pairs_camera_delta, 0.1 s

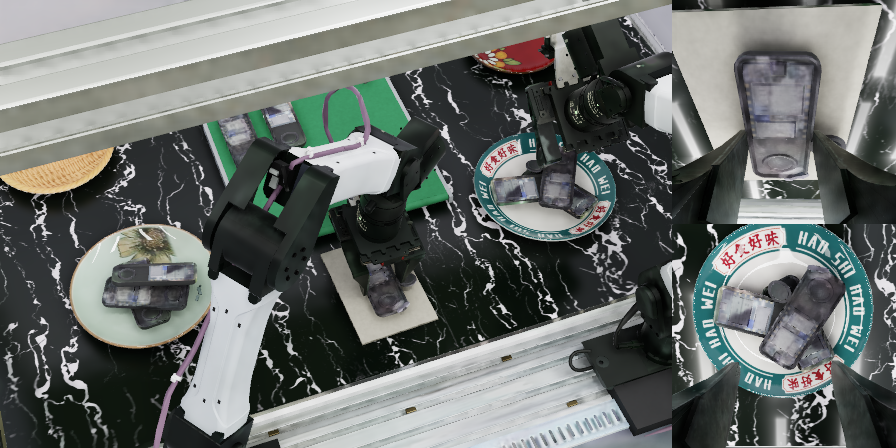R 309 -103 1423, -18 8 98, 94 -27 20, 64. L 59 73 1422, -7 48 88, 94 -27 22, 47. Camera 1198, 0 -61 -80

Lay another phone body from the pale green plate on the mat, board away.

R: position x=+0 y=+0 z=+0 rotation rx=+0.1 ry=+0.0 rz=+0.0 | L: position x=-2 y=-1 z=-2 rotation rx=+0.0 ry=-0.1 rz=+0.1 grip=-46
